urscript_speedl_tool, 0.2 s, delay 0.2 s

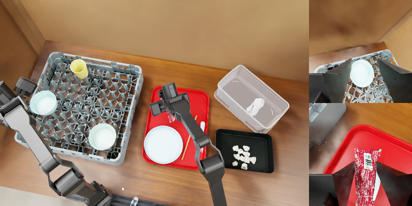R 60 1095 463, -17 87 47, 94 0 33, 36. L -538 853 383, -51 65 56, 49 -32 81, 50. Camera 1158, 0 92 39, 100 0 0

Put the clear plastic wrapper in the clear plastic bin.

speedl(in_tool([0.074, 0.055, -0.097, -0.09, 0.03, 0.17]), a=5) # right
rq_move(219) # right
speedl(in_tool([0.000, 0.000, 0.000, 0.00, 0.00, 0.00]), a=5) # left
rq_move(106) # left
